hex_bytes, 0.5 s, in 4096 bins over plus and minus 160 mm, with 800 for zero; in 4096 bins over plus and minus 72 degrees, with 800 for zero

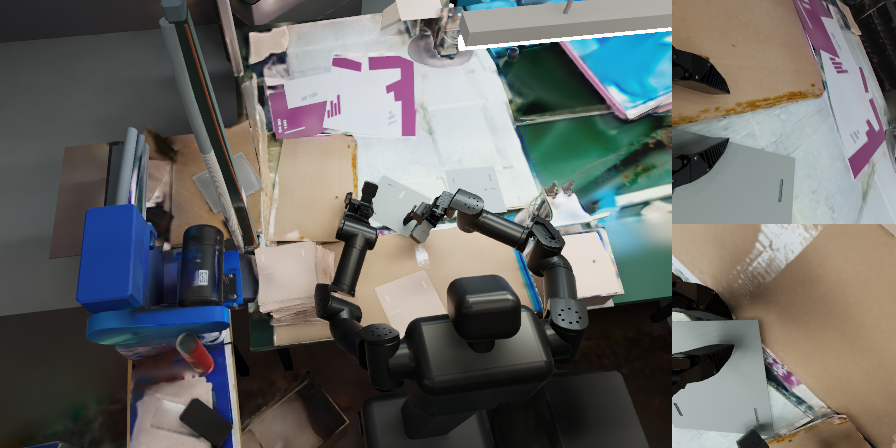R 273 1695 920, -31 93 20, -79 -37 50, 29. L 82 1686 1029, 0 62 78, 95 25 -20, 51. Camera 1715, 0 88 48, 100 0 0

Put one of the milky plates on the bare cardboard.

7FF8127D26CF8087FBB328078017F6800800800783
